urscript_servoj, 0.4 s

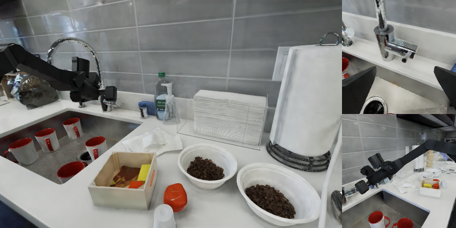R joints 25 129 97 1 0 0, 571 270 119, 77 37 -52, 43 -90 -1, 86. Camera 70 -365 357, 80 44 -41, 46 -88 -5
servoj([0.4403, 2.2547, 1.6897, 0.0210, -0.0064, 0.0037])
rq_move(0)

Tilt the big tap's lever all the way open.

servoj([0.4400, 2.2752, 1.7180, 0.0142, -0.0052, 0.0039])
rq_move(118)
